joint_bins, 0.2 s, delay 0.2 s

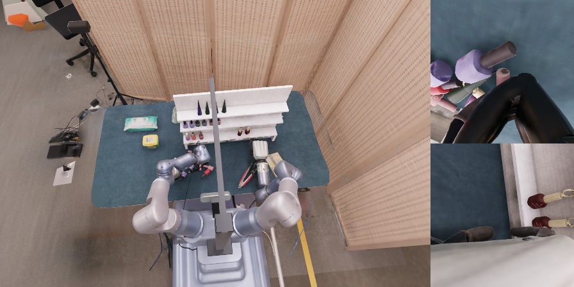R joints 47 -105 -14 -77 -37 108 -18, 438 -209 110, 52 50 -69, 82 -7 56, 22, tips -11 94 114, -30 116 140, -36 77 107, -45 70 82, -59 66 70. L joints -75 -117 -56 -48 -44 108 22, 353 229 16, 52 -9 -85, -29 91 -28, 25, tips -1 92 114, 17 116 144, 21 79 91, 37 76 80, 50 77 62. Camera -143 14 1289, 46 -1 -89, -4 -100 0

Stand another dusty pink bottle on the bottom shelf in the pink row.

128 128 128 128 128 128 128 71 128 128 128 128 128 128 128 128 128 128 128 128 128 128 128 106 129 136 126 128 147 145 0 128 128 128 128 128 128 128 128 128 128 128 128 128 128 128
